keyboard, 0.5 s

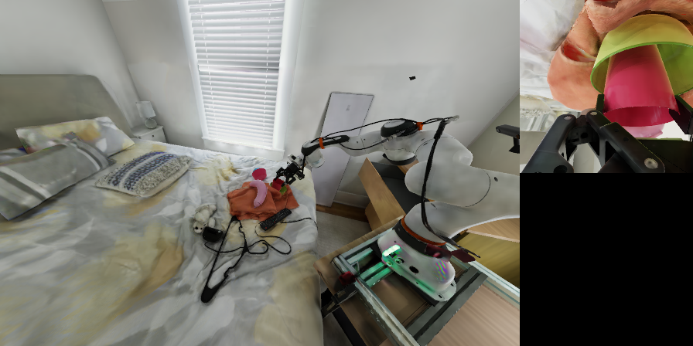R 143 623 810, -71 55 -43, 55 5 -83, 72. Camera 693, 2 56 83, 100 -3 0

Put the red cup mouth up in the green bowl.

> f1 z17
